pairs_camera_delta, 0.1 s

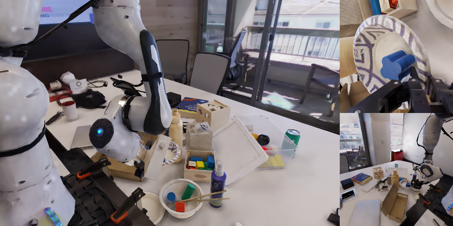R -62 190 774, 30 42 85, -34 89 -32, 13. Camera 638, -2 -89 -45

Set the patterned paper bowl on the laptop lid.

position x=+2 y=-4 z=-6 rotation rx=-0.7 ry=-0.5 rz=+0.0 grip=+1
